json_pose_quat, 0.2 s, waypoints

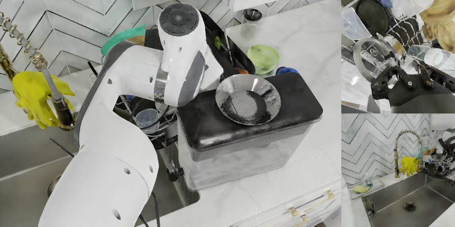R 816 236 145, 42 8 -90, 85 32 42, 47. Camera 259 7 832, 51 27 -82, 46 -89 -1
{"arm": {"position": [0.816, 0.236, 0.145], "rotation": [0.151, 0.560, 0.799, 0.157], "gripper": 0.047}}

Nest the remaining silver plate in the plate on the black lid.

{"arm": {"position": [0.815, 0.234, 0.146], "rotation": [0.153, 0.562, 0.797, 0.159], "gripper": 0.043}}
